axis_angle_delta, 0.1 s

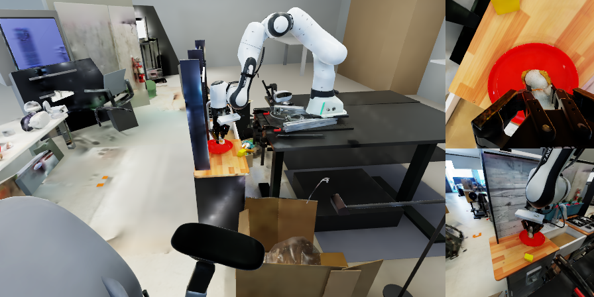R 592 76 60, 0 1 -100, 81 59 0, 30. Camera 590 1349 701, -1 -88 -48, -100 3 -3

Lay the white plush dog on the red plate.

position: 0.5 -0.8 -1.5; rotation: -0.09 0.00 1.00 5.4; gripper: 0.0
